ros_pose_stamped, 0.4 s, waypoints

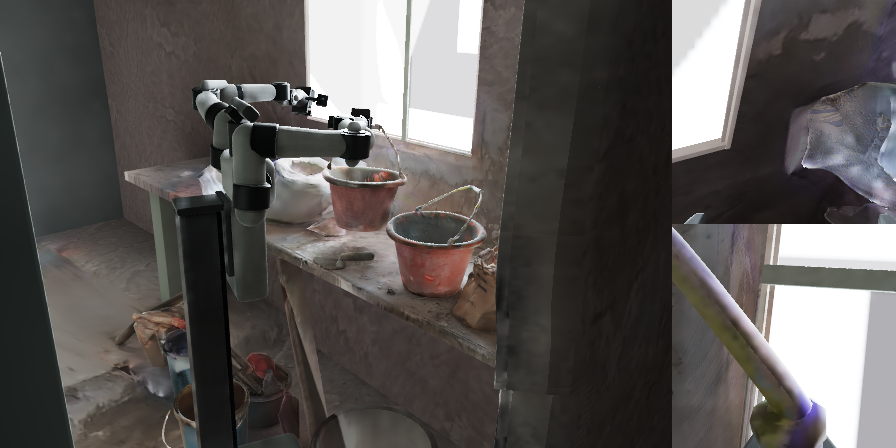R 482 245 449, 64 72 -25, 18 17 97, 14. L 414 615 462, 65 60 -47, -33 -33 -88, 53. Camera -366 -1569 827, 35 87 -34, 93 -38 0
right_pose: {position: {x: 0.4825, y: 0.2448, z: 0.4492}, orientation: {x: 0.287, y: 0.736, z: 0.575, w: 0.214}}
right_gripper: {position: 0.0137}
left_pose: {position: {x: 0.4144, y: 0.6150, z: 0.4622}, orientation: {x: -0.789, y: 0.334, z: -0.211, w: 0.471}}
left_gripper: {position: 0.0531}

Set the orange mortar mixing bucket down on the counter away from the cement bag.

right_pose: {position: {x: 0.4861, y: 0.2549, z: 0.3912}, orientation: {x: 0.289, y: 0.738, z: 0.572, w: 0.214}}
right_gripper: {position: 0.0000}
left_pose: {position: {x: 0.4146, y: 0.6149, z: 0.4625}, orientation: {x: -0.789, y: 0.334, z: -0.211, w: 0.471}}
left_gripper: {position: 0.0535}
